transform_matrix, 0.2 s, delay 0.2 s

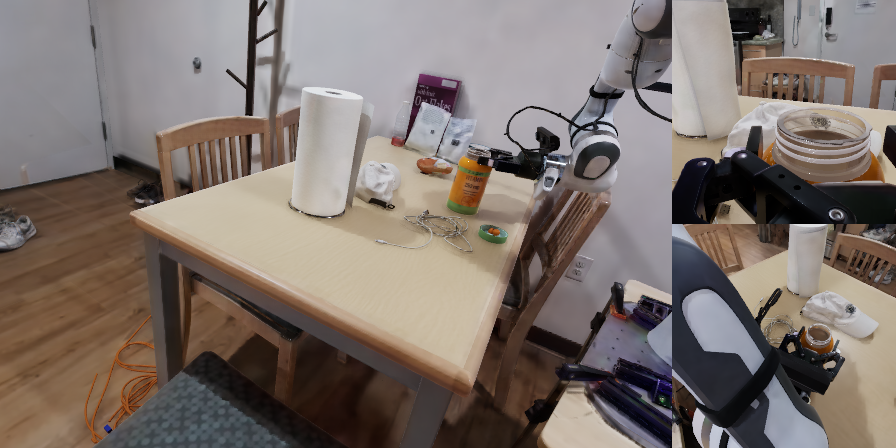R 571 -228 164, 85 52 -1, 52 -85 0, 88. Camera 137 826 408, 58 -69 -43, -71 -69 14
matrix: 0.008 0.524 0.852 0.571 0.007 -0.852 0.524 -0.228 1.000 0.002 -0.010 0.164; gripper: 0.088

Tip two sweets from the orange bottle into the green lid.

matrix: 0.002 0.535 0.845 0.517 -0.004 -0.845 0.535 -0.275 1.000 -0.004 0.001 0.171
